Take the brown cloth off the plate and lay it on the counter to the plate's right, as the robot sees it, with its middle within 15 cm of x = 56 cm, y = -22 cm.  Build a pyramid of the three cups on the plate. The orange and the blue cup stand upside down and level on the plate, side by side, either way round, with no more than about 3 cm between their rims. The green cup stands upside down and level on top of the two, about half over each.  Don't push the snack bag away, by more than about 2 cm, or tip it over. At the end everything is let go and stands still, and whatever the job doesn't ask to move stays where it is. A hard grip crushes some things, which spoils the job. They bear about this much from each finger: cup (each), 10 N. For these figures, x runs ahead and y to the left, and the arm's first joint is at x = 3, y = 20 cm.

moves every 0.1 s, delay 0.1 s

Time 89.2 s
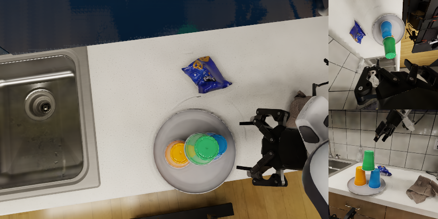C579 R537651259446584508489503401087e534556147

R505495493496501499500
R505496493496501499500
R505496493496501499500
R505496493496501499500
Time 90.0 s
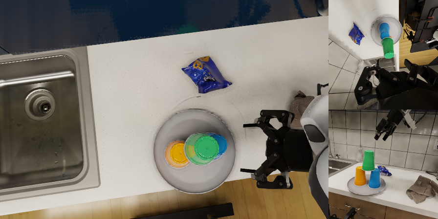C579 R538650257447585506488500401087e534556147

hold
hold
hold
hold
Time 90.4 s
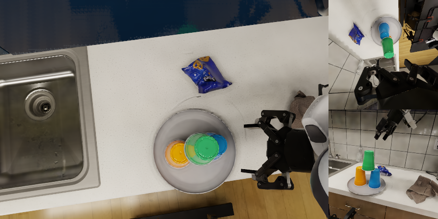C579 R538649257447584506488500401087e534556146

hold
hold
hold
hold
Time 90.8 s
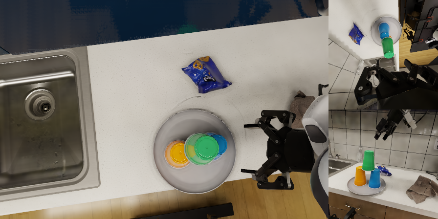C579 R538649257447584506488500401087e534556146

hold
hold
hold
hold
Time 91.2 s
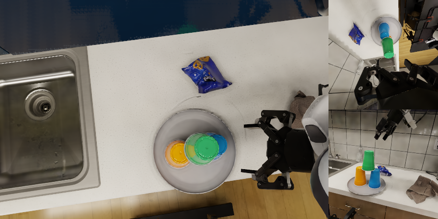C579 R538649257447584506488500401087e534556146

hold
hold
